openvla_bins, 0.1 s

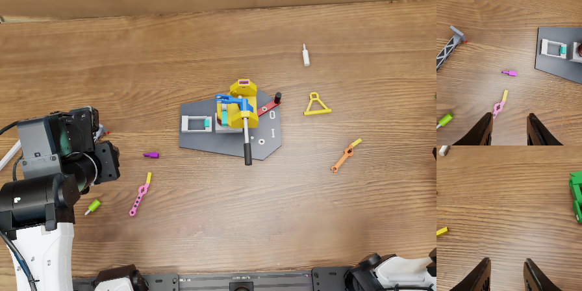R 504 15 820, -21 -54 81, 98 -11 18, 27. L -212 16 697, 12 -22 97, 97 -17 -15, 28. Camera 900, -4 -33 -94

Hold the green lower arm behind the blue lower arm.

133 128 130 129 129 128 73 127 128 127 127 127 129 74
